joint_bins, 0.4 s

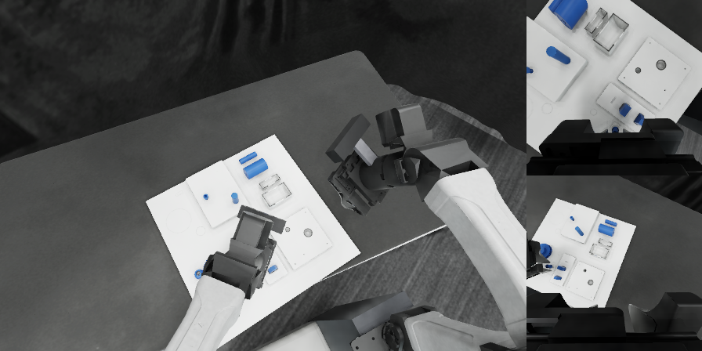R joints -12 80 70 -57 -18 -35, 285 -276 147, 42 24 -88, 47 -88 -2, 60. L joints -46 105 69 -34 0 0, 254 -16 29, 25 -26 -93, -73 -69 0, 30. Camera 147 0 762, 38 -18 -91, -43 -90 0

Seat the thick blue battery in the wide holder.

151 169 157 127 126 94 205 130 119 139 109 128 129 109
